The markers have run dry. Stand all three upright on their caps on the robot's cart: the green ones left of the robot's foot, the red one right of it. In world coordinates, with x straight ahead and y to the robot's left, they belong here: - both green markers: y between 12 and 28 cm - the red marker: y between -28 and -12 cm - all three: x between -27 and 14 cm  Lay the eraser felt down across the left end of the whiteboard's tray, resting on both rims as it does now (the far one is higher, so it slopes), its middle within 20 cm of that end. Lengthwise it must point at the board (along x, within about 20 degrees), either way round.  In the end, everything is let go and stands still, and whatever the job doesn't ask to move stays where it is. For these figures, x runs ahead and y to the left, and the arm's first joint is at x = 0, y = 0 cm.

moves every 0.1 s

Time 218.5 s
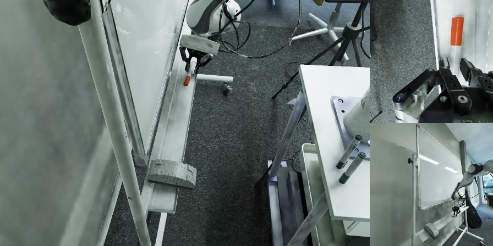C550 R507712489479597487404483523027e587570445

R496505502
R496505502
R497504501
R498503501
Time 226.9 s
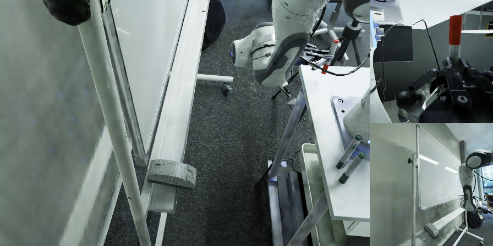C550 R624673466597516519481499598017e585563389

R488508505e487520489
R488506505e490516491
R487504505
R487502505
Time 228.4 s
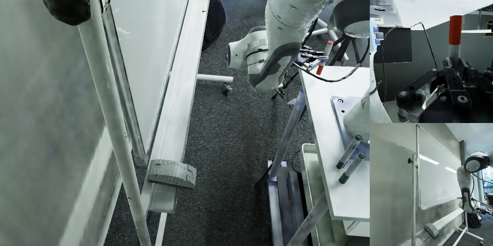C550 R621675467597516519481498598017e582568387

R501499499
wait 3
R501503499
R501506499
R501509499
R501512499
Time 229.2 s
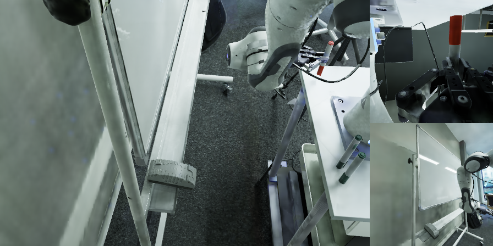C550 R621675466597515519481499598017e582569387

R501513500e493513494
R501514502e492515493
R499515504
R497514505
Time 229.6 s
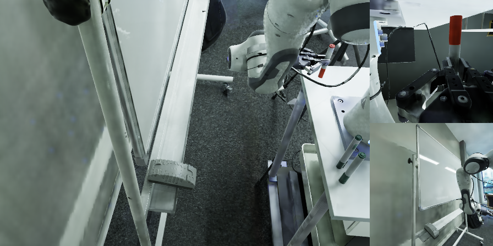C550 R622677465598514517483499599017e581571385

R496513506
R496513506
R497514506
R497514505e494513495
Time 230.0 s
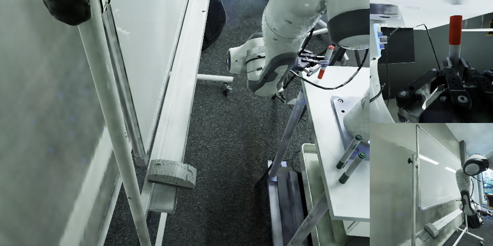C550 R622678465597514517483499598017e580573385

R497515505e494513495
R497515506
R497514507
R497514506
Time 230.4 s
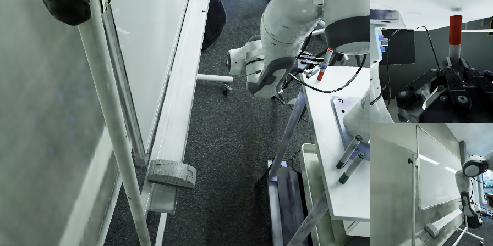C550 R622680465598514517483499599017e579575384

R497512506
R497511505
R497510505
R497509505
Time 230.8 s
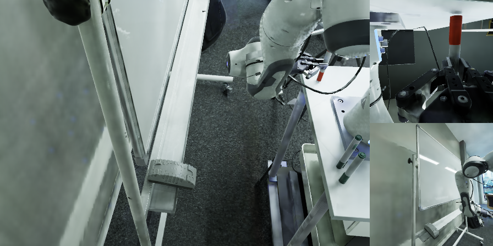C550 R622681465598514517483498598017e578576383

R497509505499498502490
R497509505499498502490
R498508504
R499505503
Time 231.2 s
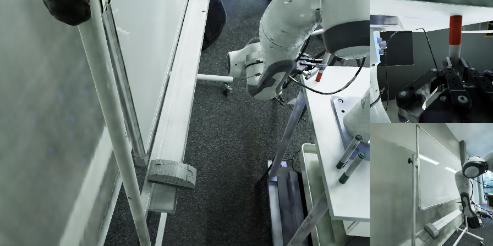C550 R622682466597514519481499598017e578577383

R500500500500500500490
hold
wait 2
R499500500500500500540
R499500500500500500540
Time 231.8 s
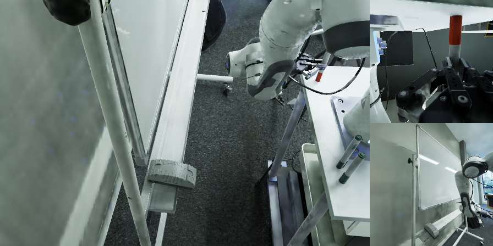C550 R622682466597514519481499598021e578577383

R489498498500500500540
R480497497500500500540
R472493495500500500540
R467488492500501499540
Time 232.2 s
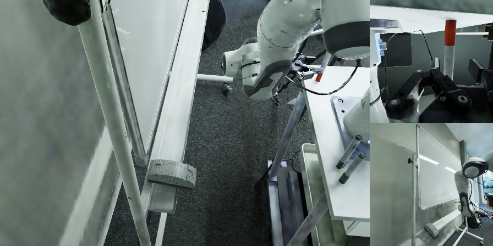C550 R616682466597516520479499598057e578577383

R468479490500502498534
R469472490500502498525e507492494
R473463490500502498516e512485494
R477455490500502499507
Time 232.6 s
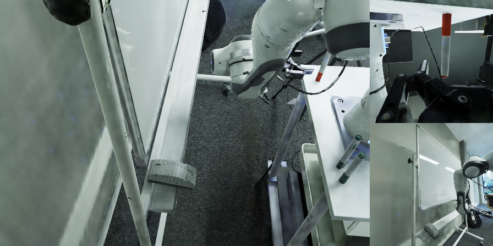C550 R607677465597515520480498598088e579576382

R485463491
R493472492
R499481494
R502484496
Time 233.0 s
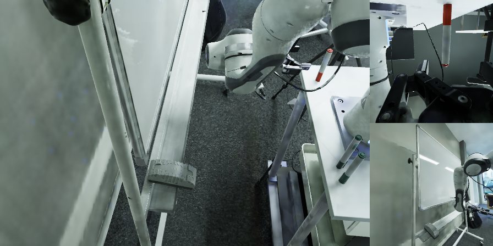C550 R604673463597516519481498598087e581574381

R502485496
R502485496
R502488497
R501492497
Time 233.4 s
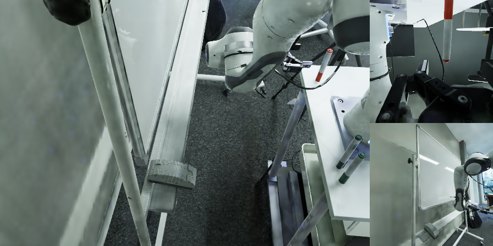C550 R604670463597514519481499598087e581572381

R501496498
R502499498
R503500499
R502501500
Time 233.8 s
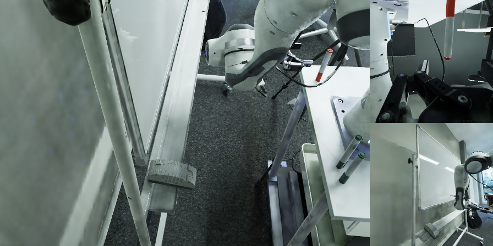C550 R605669462597515518482500598087e582571382

R501501500
hold
hold
hold
R500502501
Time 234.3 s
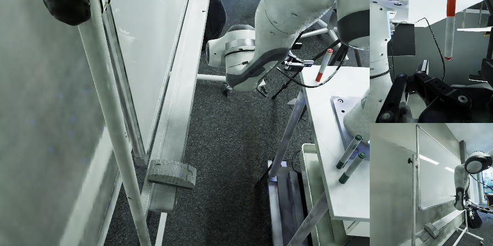C550 R605669462597515518481499598087e583571382

R500501501
R500502501
R500501501
R500501501
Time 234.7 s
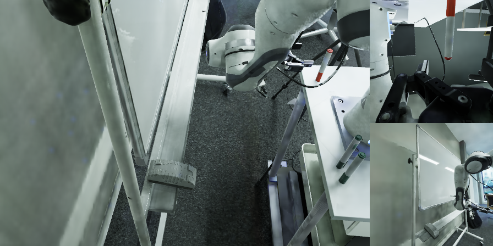C550 R605669462597515518482499598087e583571382

R500502501
R500501501
R500501501
R500501501
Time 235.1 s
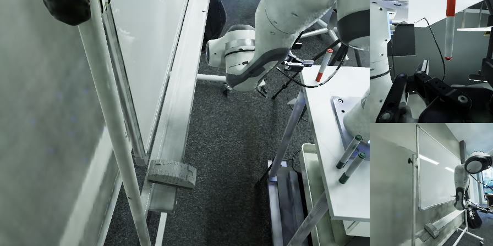C550 R605669462597515518482499598087e583571382

R500502501
R500501501
R500501501
R500501501
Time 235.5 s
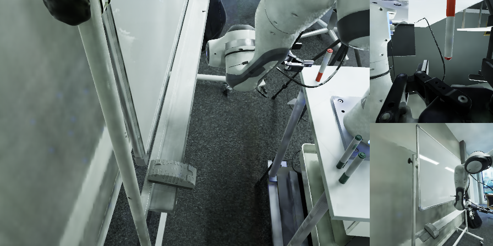C550 R605669462597515518481499598087e583571382

R500501501
done
